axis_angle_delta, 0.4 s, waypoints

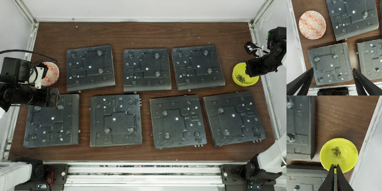R 408 -442 92, 21 5 -98, 23 -97 1, 4. L 266 362 162, 32 -4 -95, -13 -99 0, 88. Camera -1 6 861, 36 0 -93, 0 -100 0

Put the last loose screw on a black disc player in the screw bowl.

right position: 0.7 -0.9 -2.7; rotation: 0.30 -0.34 -0.89 3.2; gripper: 0.0
left position: 0.0 0.0 0.0; gripper: 8.8
